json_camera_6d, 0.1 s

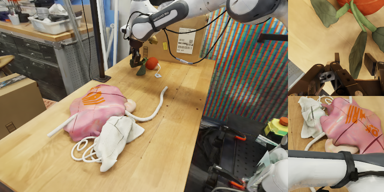R -57 -207 979, -11 65 75, 25 75 -61, 44. Camera 447, 4 -82 -57
{"arm": {"position": [-0.057, -0.207, 0.979], "rotation": [0.961, -0.126, 0.246, 0.254, 0.752, -0.608], "gripper": 0.044}}

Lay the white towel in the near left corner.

{"arm": {"position": [-0.049, -0.230, 0.927], "rotation": [0.955, -0.141, 0.261, 0.277, 0.742, -0.611], "gripper": 0.084}}
